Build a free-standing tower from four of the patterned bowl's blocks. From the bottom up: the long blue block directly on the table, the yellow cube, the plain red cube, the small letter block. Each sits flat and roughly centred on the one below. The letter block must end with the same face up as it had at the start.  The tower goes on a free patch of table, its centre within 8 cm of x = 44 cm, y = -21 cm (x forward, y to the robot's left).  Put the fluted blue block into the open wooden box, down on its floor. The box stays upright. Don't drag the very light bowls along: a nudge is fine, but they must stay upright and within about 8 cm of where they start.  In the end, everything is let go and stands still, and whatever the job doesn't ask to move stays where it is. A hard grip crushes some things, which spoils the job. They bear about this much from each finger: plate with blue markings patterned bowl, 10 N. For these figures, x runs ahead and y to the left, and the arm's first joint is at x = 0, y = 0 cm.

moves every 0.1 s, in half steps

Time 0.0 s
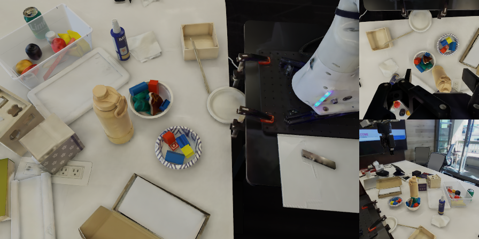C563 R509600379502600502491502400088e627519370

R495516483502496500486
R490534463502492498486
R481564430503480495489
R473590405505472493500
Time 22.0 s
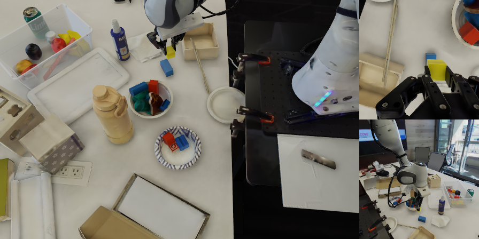C563 R490699420503600493410500457029e542539387

R464578542
R468556517
R473536506
R475524506
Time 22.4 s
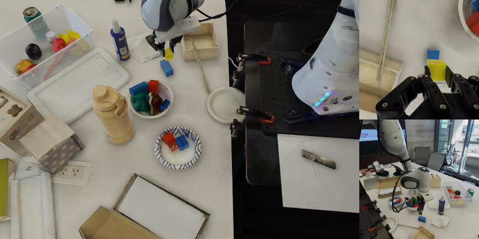C563 R488705423504600493410500456029e537545391

R479518509
R481518511
R485518508
R491516507
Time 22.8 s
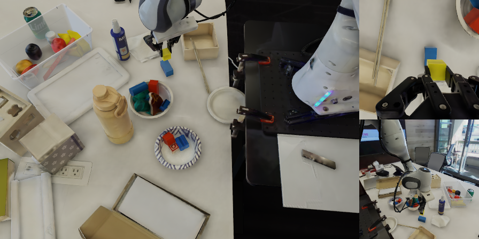C563 R486706424503600493410500456029e536546391

R497512505
R498504502
hold
R500494498
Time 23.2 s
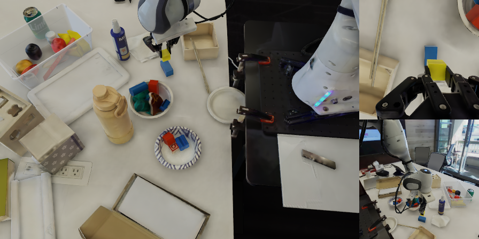C563 R485708424503600493410500456029e535548392

R502494498
R502494498
R504494497
R504494497
R504494497
R504494497
R504494497
R505512495
R507526495
R507536495
R508538497
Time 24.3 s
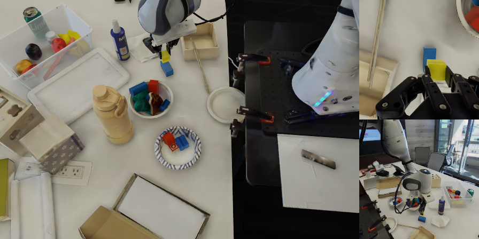C563 R485709423503600493410499456029e535548392

R508542501
R504540501
R501540504
R499538504
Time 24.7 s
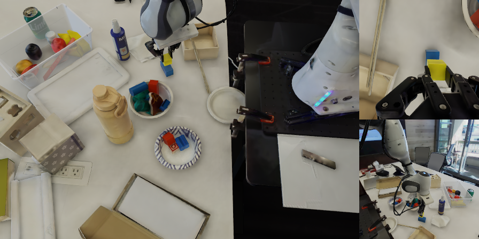C563 R487712423503600493410500456029e534550393

R495538505
R493538507
R491534507
R491530507
